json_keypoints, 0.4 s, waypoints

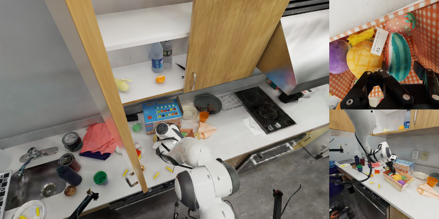R 674 48 86, 30 -17 -94, 44 90 -2, 60. Camera 91 159 1174, 62 -9 -78, -15 -99 0
{"arm": {"points": [637.8, 68.1, 198.3, 656.4, 11.9, 86.5, 691.7, 83.6, 84.9]}}

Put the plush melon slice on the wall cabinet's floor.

{"arm": {"points": [640.4, 69.3, 187.4, 662.3, 16.8, 75.2, 695.3, 85.0, 75.3]}}
